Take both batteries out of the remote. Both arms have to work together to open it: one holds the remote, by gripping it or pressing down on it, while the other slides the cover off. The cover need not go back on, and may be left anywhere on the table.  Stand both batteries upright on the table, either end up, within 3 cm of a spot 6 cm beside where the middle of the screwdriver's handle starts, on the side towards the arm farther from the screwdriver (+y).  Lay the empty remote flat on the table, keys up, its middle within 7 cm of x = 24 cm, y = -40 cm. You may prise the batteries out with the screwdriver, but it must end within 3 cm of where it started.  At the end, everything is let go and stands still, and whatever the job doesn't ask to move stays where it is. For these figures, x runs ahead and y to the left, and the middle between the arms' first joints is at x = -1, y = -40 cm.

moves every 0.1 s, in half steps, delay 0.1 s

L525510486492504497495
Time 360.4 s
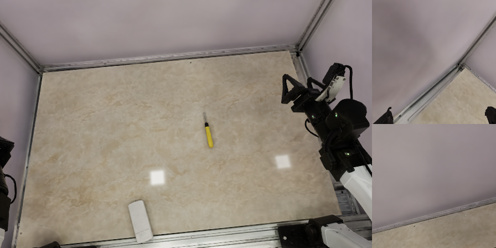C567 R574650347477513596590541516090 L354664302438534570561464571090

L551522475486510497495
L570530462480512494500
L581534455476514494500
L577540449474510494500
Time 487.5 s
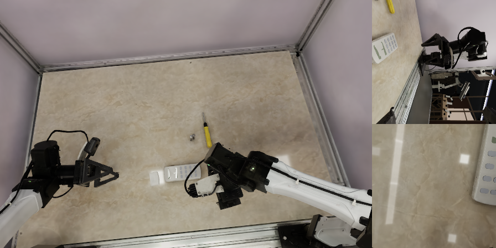C567 R518701278469595491473500596084 L444682287600507506508400494085

hold
hold
hold
hold
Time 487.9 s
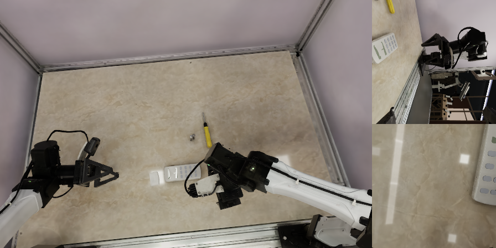C567 R518701278469595491473500596084 L444682287600507506508400494085

hold
hold
hold
hold
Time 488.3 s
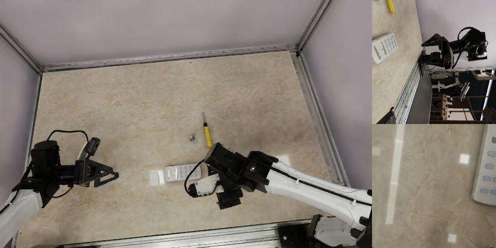C567 R518701278469595491473500596084 L444682287600507506508400494085

done
